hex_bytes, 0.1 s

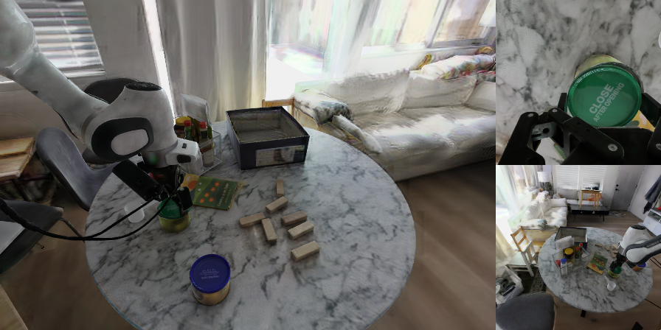R -203 501 497, 0 100 1, -75 0 66, 88. Camera 565, 0 58 81, 100 0 0

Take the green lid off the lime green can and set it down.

7F78018068007F37FA000
